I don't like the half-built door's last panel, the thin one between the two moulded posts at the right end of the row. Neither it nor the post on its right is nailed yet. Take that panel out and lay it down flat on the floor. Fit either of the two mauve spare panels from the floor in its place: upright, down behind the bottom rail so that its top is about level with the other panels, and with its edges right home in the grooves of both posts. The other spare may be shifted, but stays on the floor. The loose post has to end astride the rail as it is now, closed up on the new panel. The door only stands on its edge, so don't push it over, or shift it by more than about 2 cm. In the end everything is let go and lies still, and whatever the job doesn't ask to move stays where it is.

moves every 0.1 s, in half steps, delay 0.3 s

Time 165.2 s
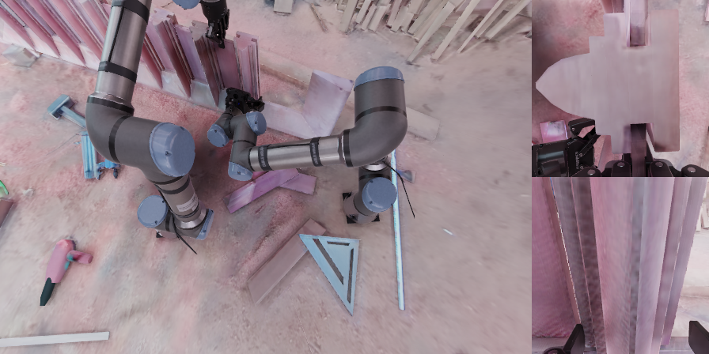C570 R485718421533542585593500464088 L461667431500600500536500593012

R534498487 L527496494
R524498491 L529498492
R509494497 L529500492
R496492501 L530500490
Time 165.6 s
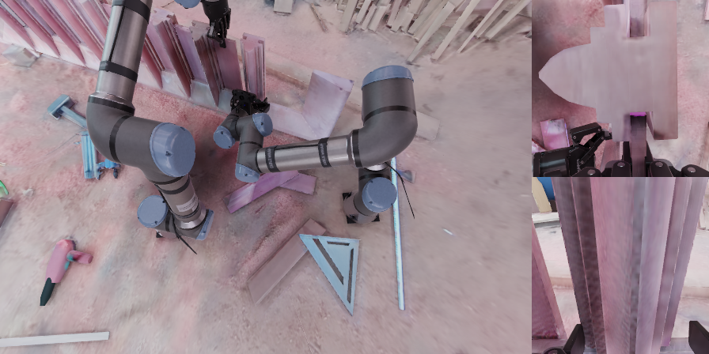C570 R490718419533542585593500464088 L463666430500600500536500593012

R486470484498492500500 L523462493
R477450466498484502500 L517426496
R471430449500478502500 L507394491504500499490
R469418437500472502500 L499374482507500497490
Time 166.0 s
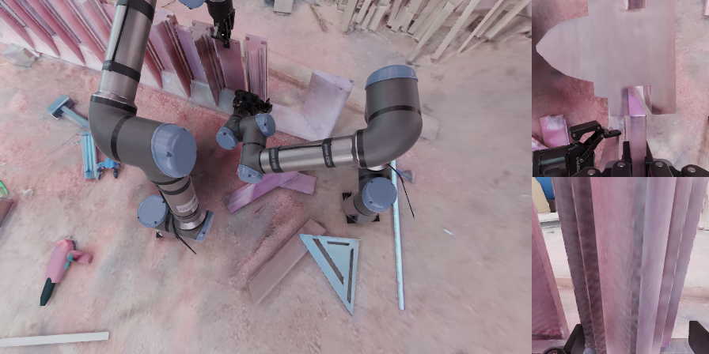C570 R492718418533542585593500464088 L466666429500600500536500593012

R470414431500470500500 L485378455517500493490
R469410426500470500500 L474386429526500490490
R469410426500468500500 L465394410535500485490
R469408424500468500500 L461398397541500484490
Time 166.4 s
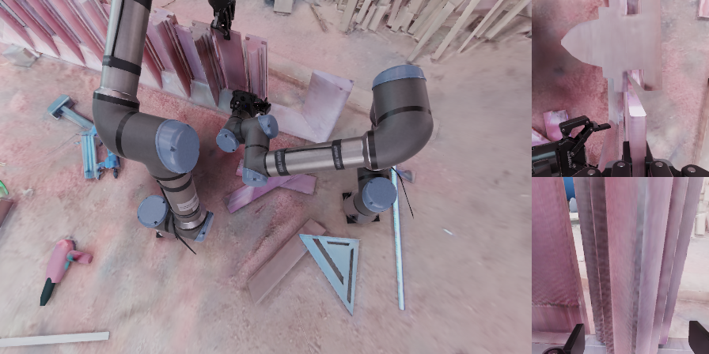C570 R489711413526542587596500472088 L467655428500600502536498593012

R478430444500476500500 L468426418532500487490
R486452461500484500500 L478452442524500491490
R491472478500492500500 L487474468513500494490
R496486489 L494488485507500497490
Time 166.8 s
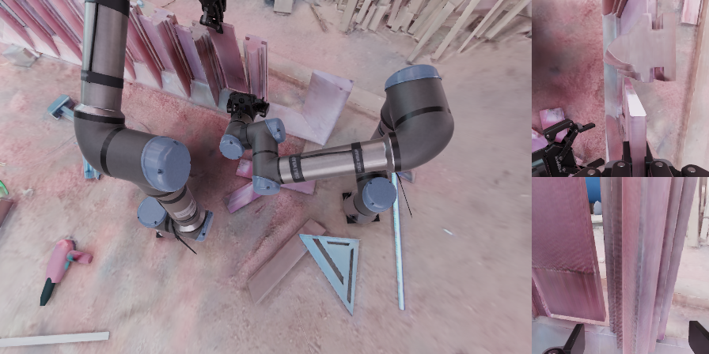C570 R485700404514542589599500484088 L464641418506599514536485592012

R499492496 L497494493
R498494498 L498498498
R498494500
hold
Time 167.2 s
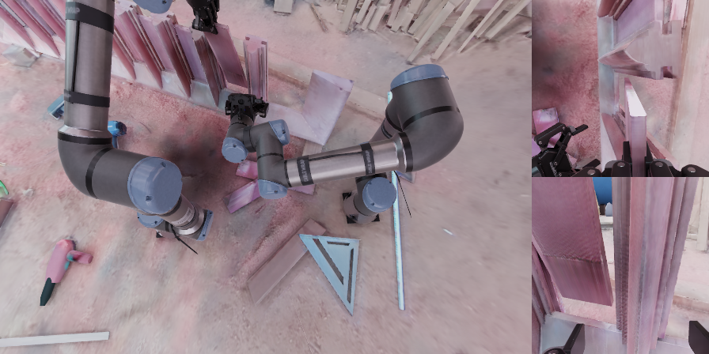C570 R484696401510542590599499489088 L462637413508597521535477591012

hold
hold
hold
hold
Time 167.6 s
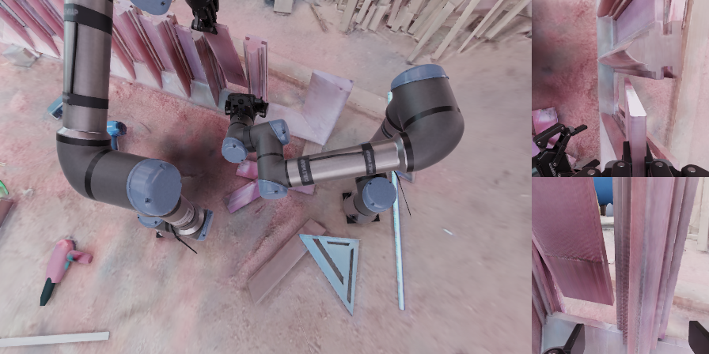C570 R484695400510542590599499489088 L462636413509597522535476591012

hold
R501508496497502504500
R501524482491506509500
R500546462481514517500
R500574433470522526500
R501598401458534534500
R501616371449546541500
R502626340443556544500
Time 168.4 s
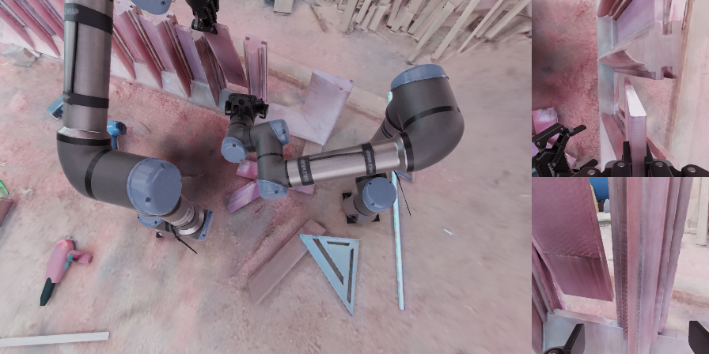C570 R484697399511546588599503487088 L462637413509597522535476591012

R504630314439566543500
R505624292437574539500
R507612281438578535500
R510596277441580527500
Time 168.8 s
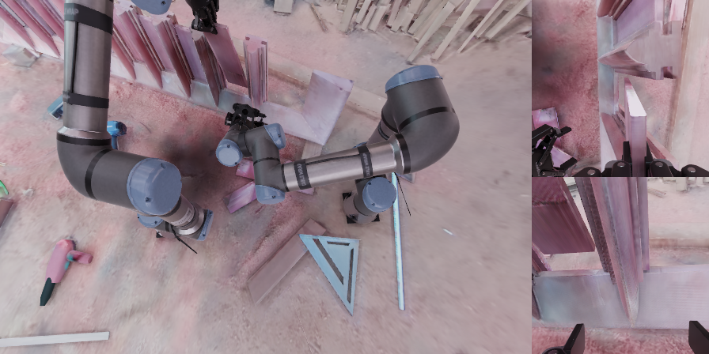C570 R484710385515564575594514469088 L462637413509597522535477591012

R511578283446578520500
R510560301453570513500
R509542332462560508500
R507528374471544504500
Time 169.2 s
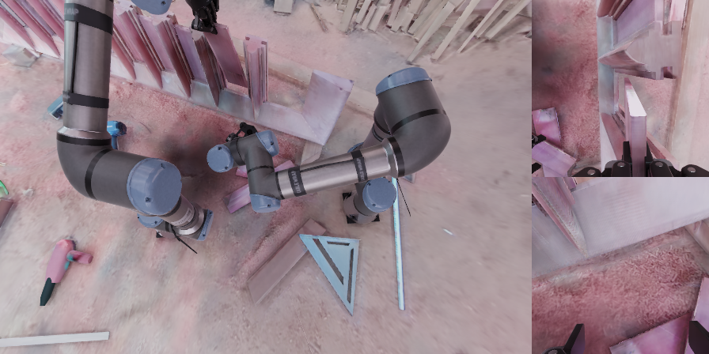C570 R485723364522582553579517441088 L462637413509597522535477591012

R505516416482530501500
R504510450490518500500
R502504474494508499500
R502502486
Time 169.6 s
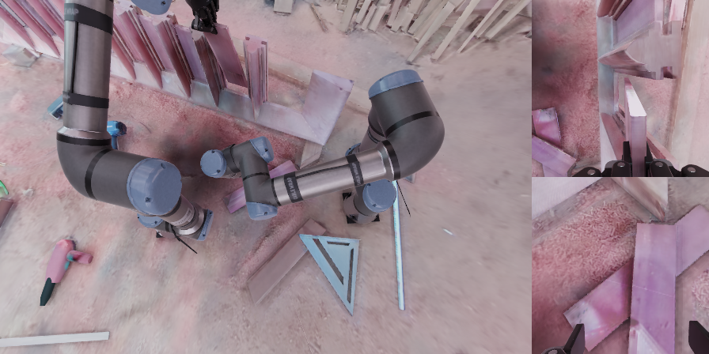C570 R486730341529591530559508419088 L462637413509597522535476591012

R501502492
R501502496
hold
hold
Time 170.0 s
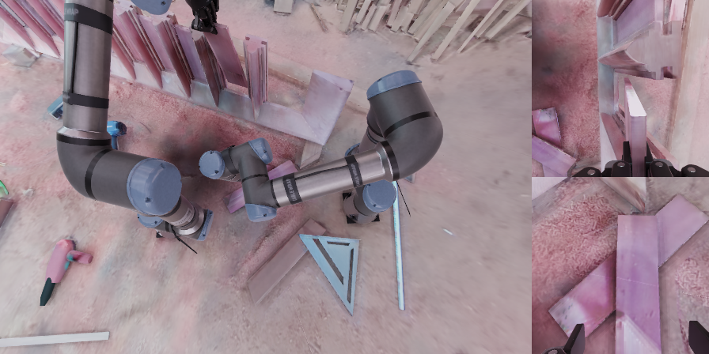C570 R486731335531592523553504415088 L462637413509597522535476591012

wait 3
R498506500
R496522497499502504500
R490548497495502509500
R489578494492502515500
R489604492489504521500
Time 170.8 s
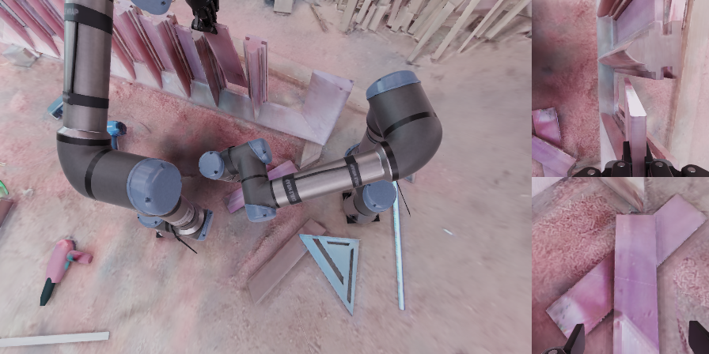C570 R486731335531592523553503415088 L462637413509597522535476591012

R491624493486504526500
R495636493484504528500
R501638494483504530500
R507632495483502530500
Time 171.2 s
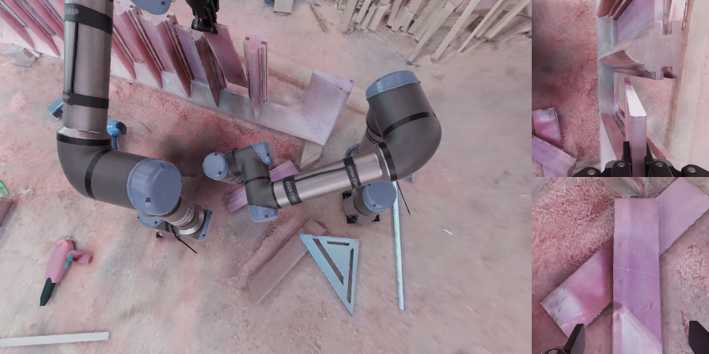C570 R485737334527594521552504415088 L462637413509597522535476591012

R513620496483502530500
R516604498484502528500
R518584499486502524500
R516562500491500519500
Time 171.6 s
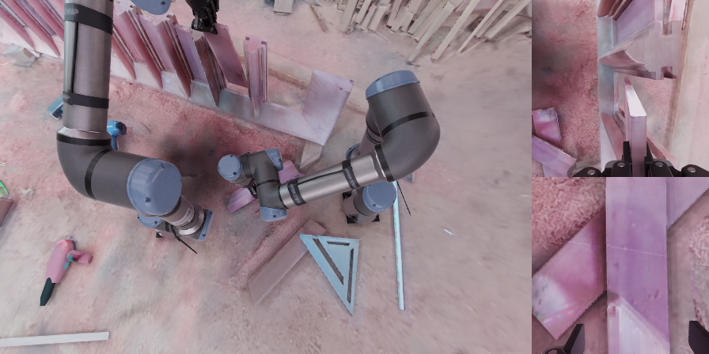C570 R484755333514598513550504414088 L462637413509597522535476591012

R512540500494500511500
R508522501497500506500
R506512501
R504506501
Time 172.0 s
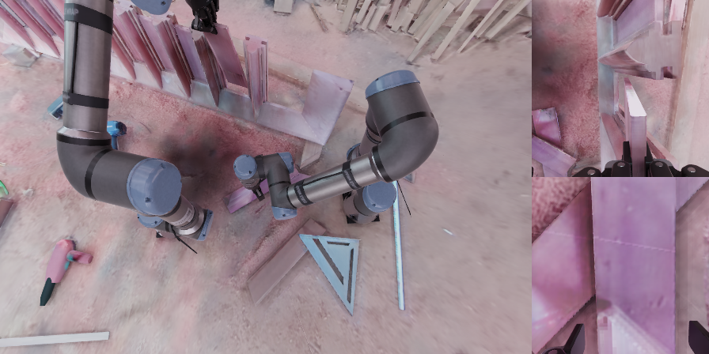C570 R486766333504600507549504413088 L462637413509597522535476591012

R504504501
R504502501
hold
hold
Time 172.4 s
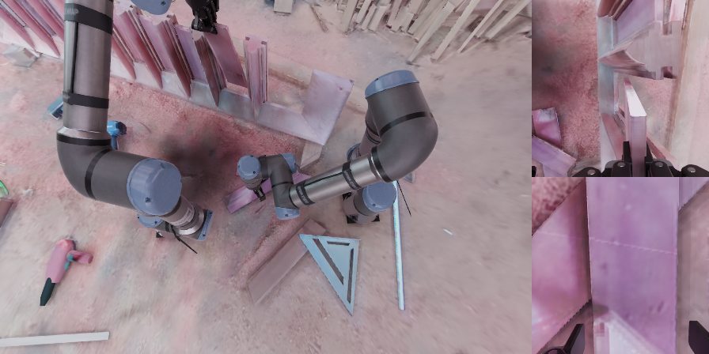C570 R486768333502600507549505413088 L462637413509597522535476591012

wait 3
R498510502
R497532504500500502500
R495544503
R498542502
R500530502
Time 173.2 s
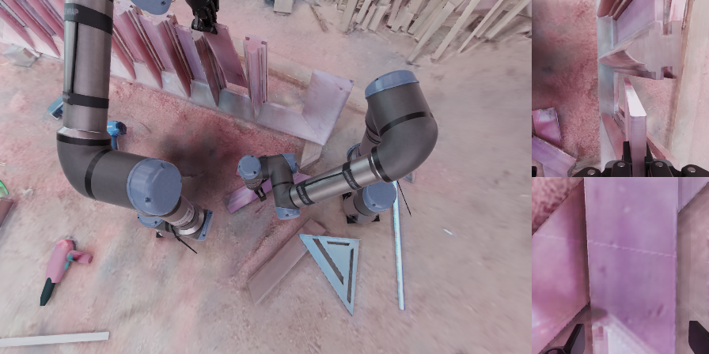C570 R487768333502600506549504413088 L462637413509597522535476591012

R500518500
R500510500
R500506500
hold
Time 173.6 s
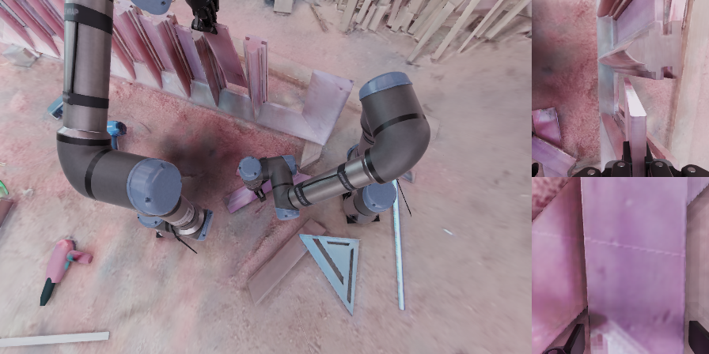C570 R486773333502600506549505413088 L462637413509597522535476591012

R500502500500500500460
R500502500500500500460
R500500500500500500460
hold
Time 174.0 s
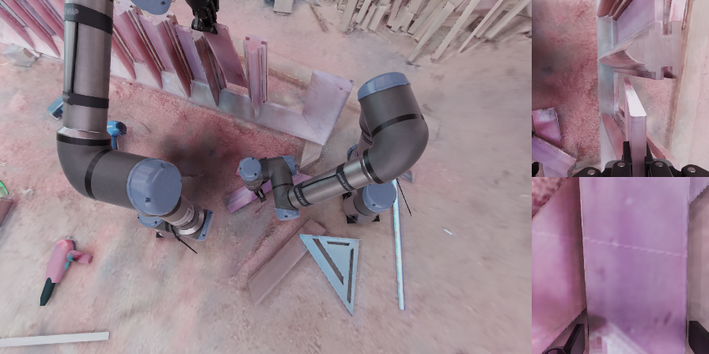C570 R486774333502600506549505413088 L462637413509597522535476591012

R500500500500500500460
R500498500500500500460
R498466500500500500460 L487478466495500503490
R494434497 L476456434489500504490
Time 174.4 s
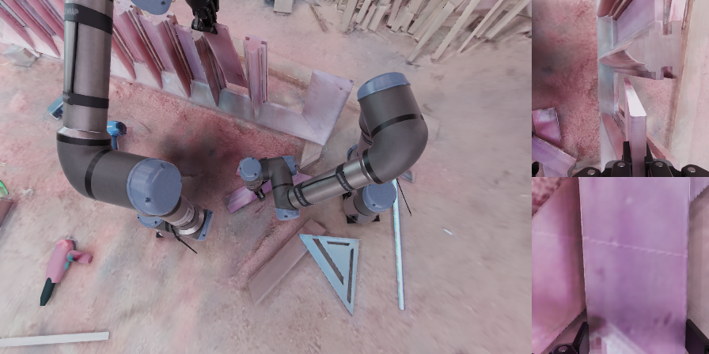C570 R486774333502600506549505413079 L462637413509597522535476591012

R483402491 L462436401485500506490
R472382486 L454422380481500507490
R461374480 L449416369481500507490
R453372475 L448412365478500509490
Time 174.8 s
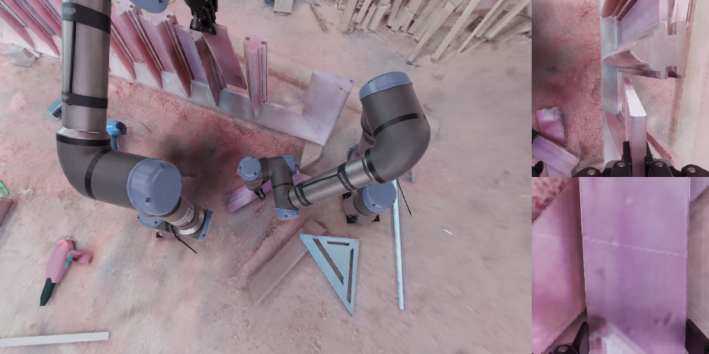C570 R487771333502600506549504413079 L461635410508598520535479591012

R461402478 L459432395485500508490
R472432484 L471454427489500504490
R483458489 L482476459493500503490
R491478495 L491488480
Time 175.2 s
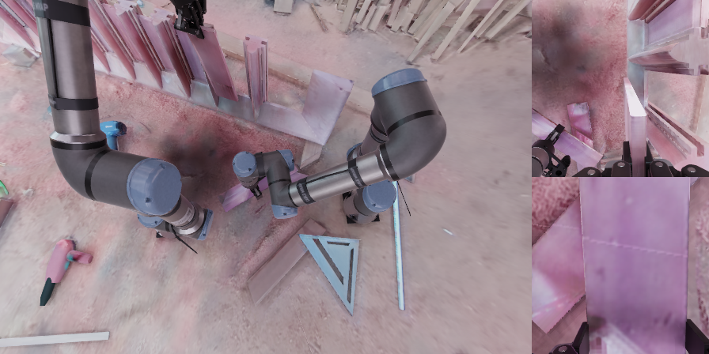C570 R483759332502600506549504413079 L456626397506599513536486592012

R494486497 L495496491
R496492497 L496498497
R496494497
R498496498
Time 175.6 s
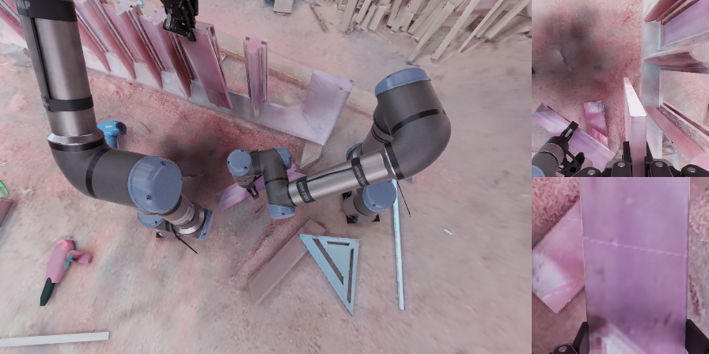C570 R480751330502600506549505413079 L453621388504600508536491593012

hold
hold
hold
hold
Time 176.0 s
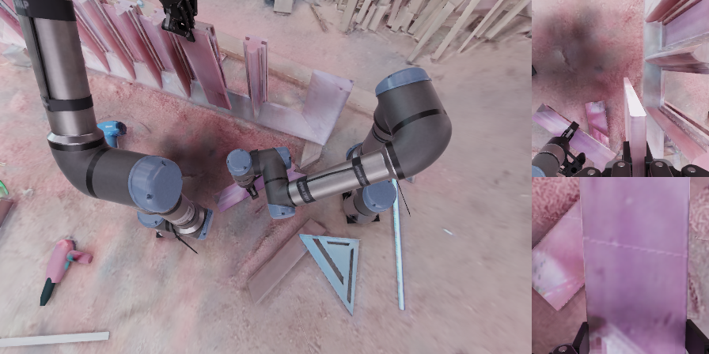C570 R480750329502600506549505413079 L452620388503600508536491593012

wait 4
R502502502502496500490
R503496509510484500490
R504490517520468499490
R504476527535448499490
R502462537547428495490
R499446544560410493490
R493426547571396486490
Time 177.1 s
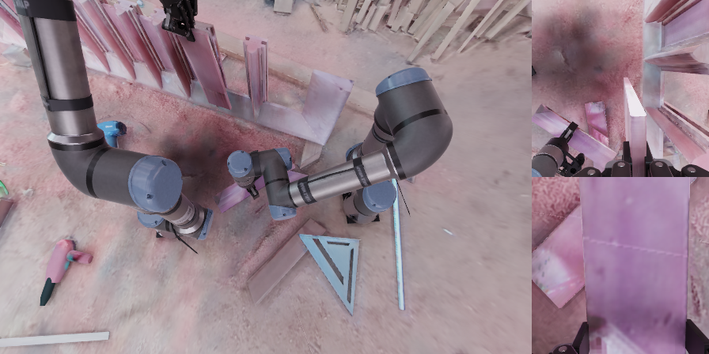C570 R480750330501600510554508416079 L452621388503600508536491593012

R485406548582386482490
R475386543588382479490
R467370533593380474490
R460358522595384472490
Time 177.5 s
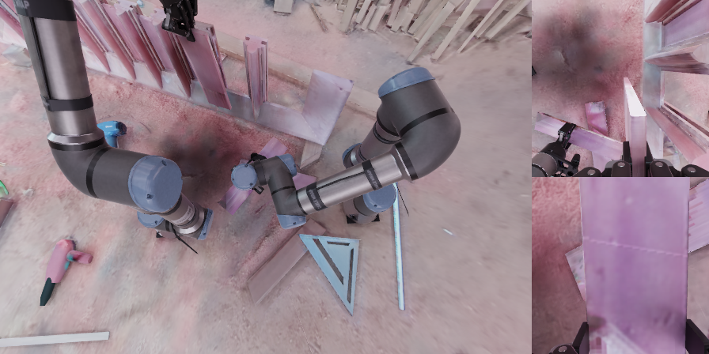C570 R480745335496595532579522443079 L452621388503600508536491593012

R456352510595392472490
R456354497591404471490
R459364490583418474490
R466382485570436478490
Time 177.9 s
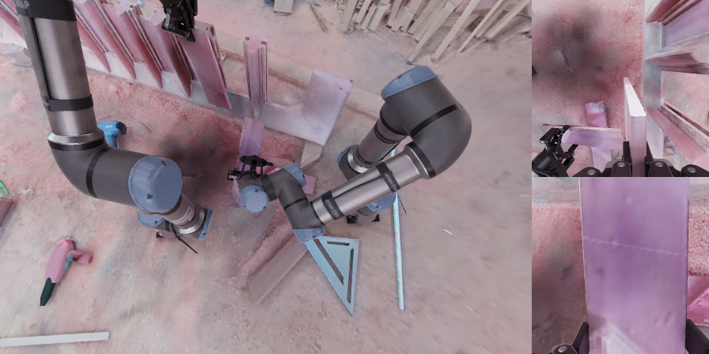C570 R477732340484581557596526491079 L452621388503600508536491593012

R476410484551454485490
R484440487534470491490
R491464493519484495490
R495482495510492498490
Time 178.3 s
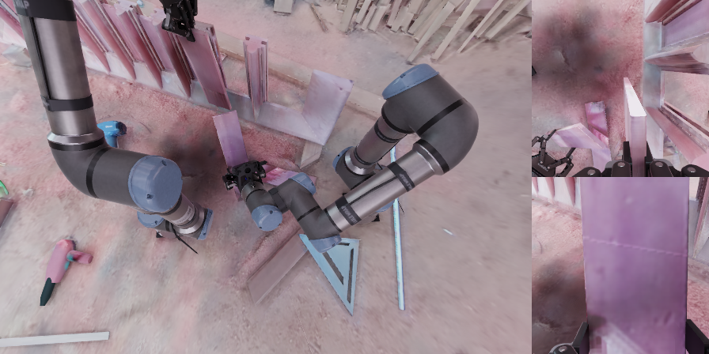C570 R472714339464557574592508538079 L452621388503600508536491593012

R498490498504496499490
R498496500
R500496500
L497504504498498500490
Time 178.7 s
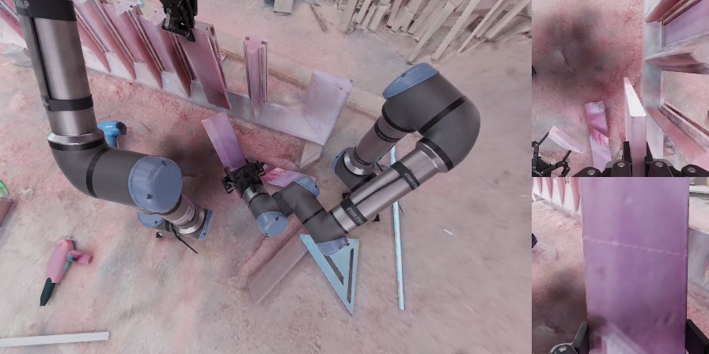C570 R470709338459551576588501547079 L452621388503600508536491593012

L486518512494492499490
L468540527488484498490
L443570544480474497490
L416600558472462496490
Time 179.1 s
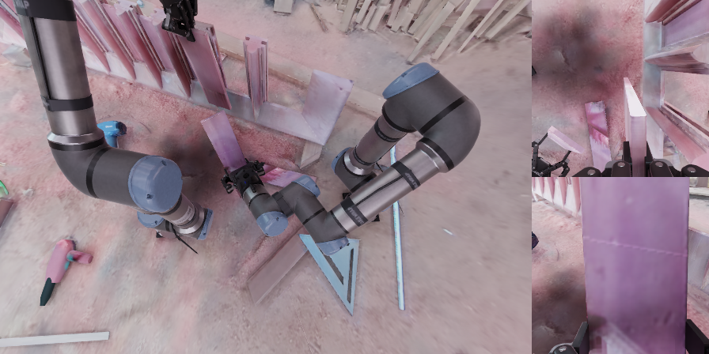C570 R470708338458550576588500548079 L452621388503600508536491593012

L387628568467452493490
L360654570459440490490
L333680564454430485490
L364646546461444488490
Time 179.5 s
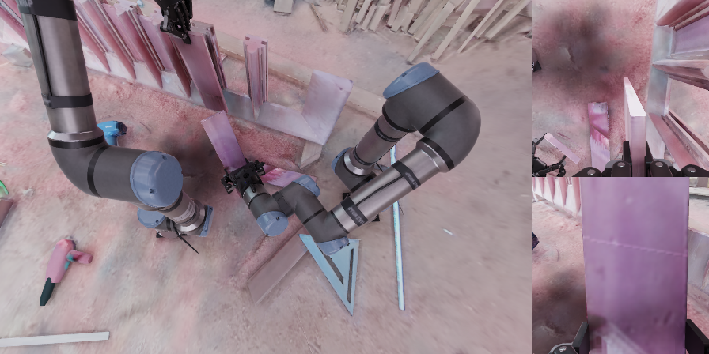C570 R470708338458550576588500548079 L446628393504600501527498596012

L350662532458436484490
L336676514455430479490
L315704494450416472490
L350666489459432478490
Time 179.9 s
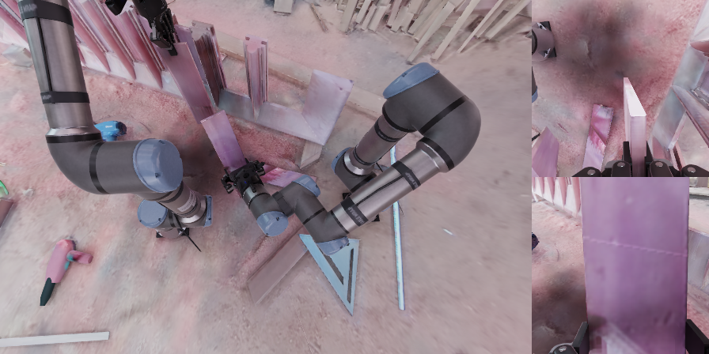C570 R470708338458550576588500548079 L429646400510598486502514599012

L343680468458424473490
L347690444456418467490
L380652449466432473490
L380666427463422466490
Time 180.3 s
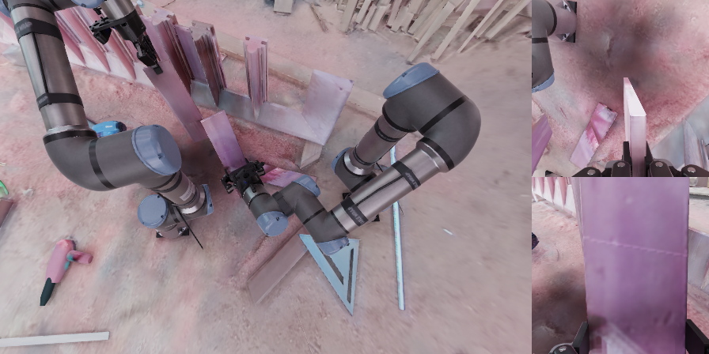C570 R470708338458550576588500548079 L409668401525593473475533591012

L389674408460416459490
L396688387457404453490
L414694374456396447490
L439688367458392443490
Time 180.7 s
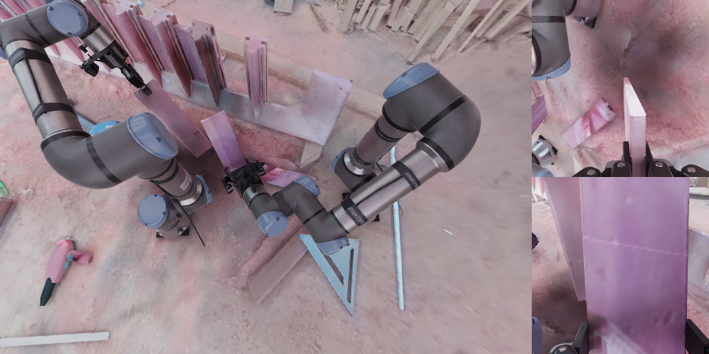C570 R470708338458550576588500548079 L393688395545584470455551573012

L469674372463394440490
L495656384467396440490
L517634401473402441490
L534612422476408444490
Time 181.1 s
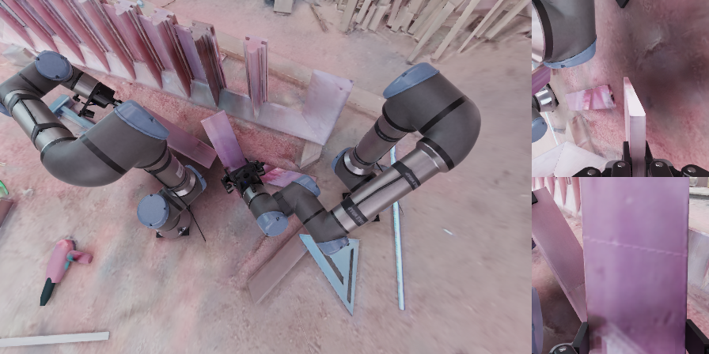C570 R470708338458550576588500548079 L381711381572567481444572540012

L543592442482418449490
L547572459487426453490
L544556474490438460490
L537540485493450469490
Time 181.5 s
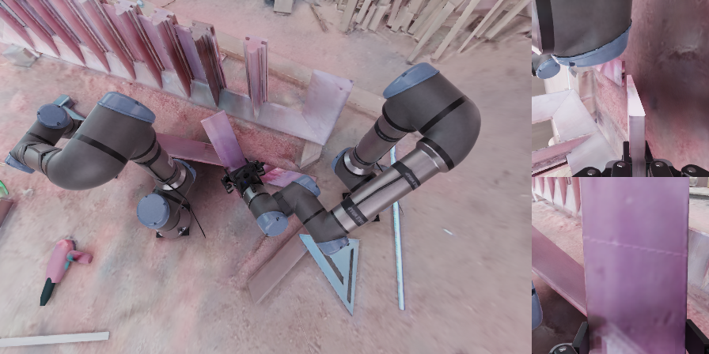C570 R470708338458550576588500548079 L382728368588547507453588508012

L528526492495464477490
L519516497496478485490
L512508498498488490490
L506504499499494494490
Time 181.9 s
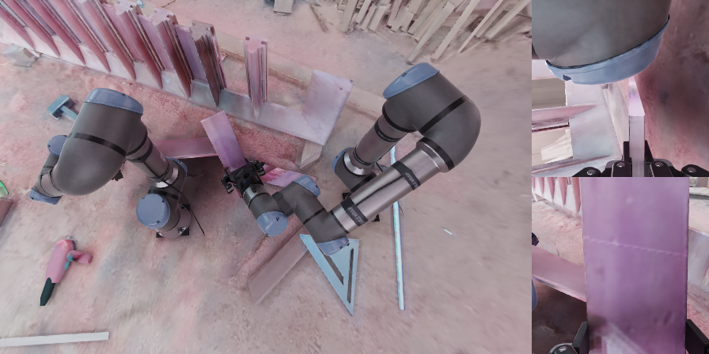C570 R470708338458550576588500548079 L387736364590532530468595493012

L504502499
hold
hold
L500512500
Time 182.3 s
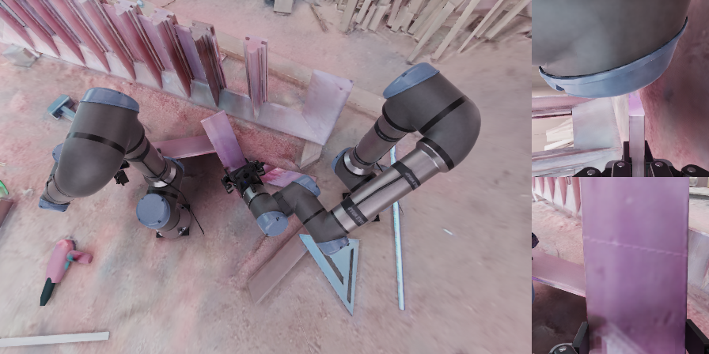C570 R470708338458550576588500548079 L389737364589528536473596490012

L500524500
L498534500
L498542500
L498546500
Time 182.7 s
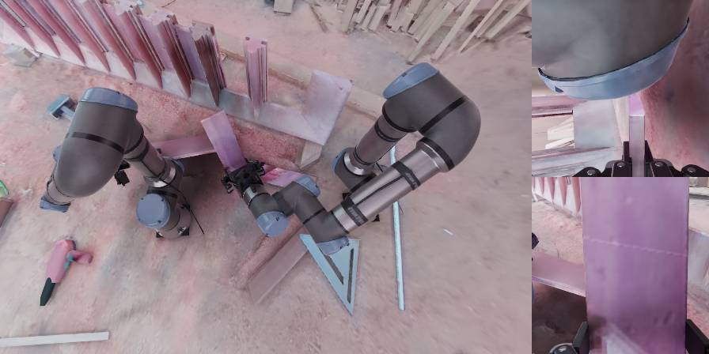C570 R470708338458550576588500548079 L389738364589528536474596490012

L498540500
L498540500
L498540500502500498490
L496544497
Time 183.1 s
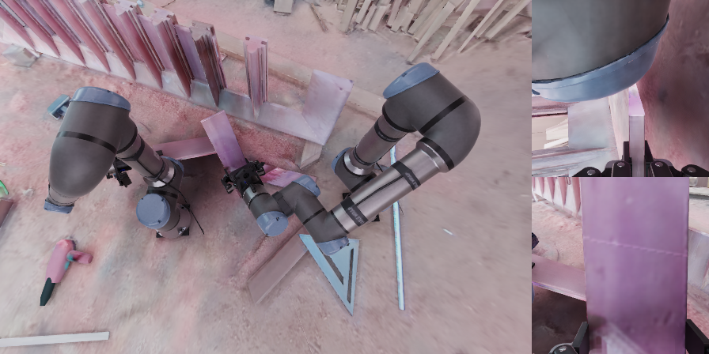C570 R470708338458550576588500548079 L389742364589527536475596490012

L496546497
L496548497
L498540498
L498542500497500510523
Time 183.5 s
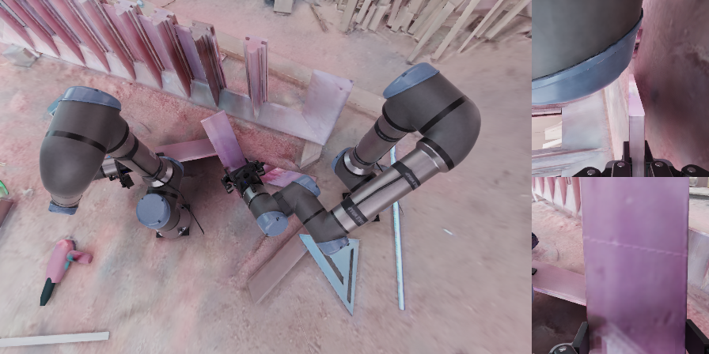C570 R470708338458550576588500548079 L389746364589527536475596490012

L500544500491500519523
L500544500488500526523
L502548500484500536537
L502550500483502544532
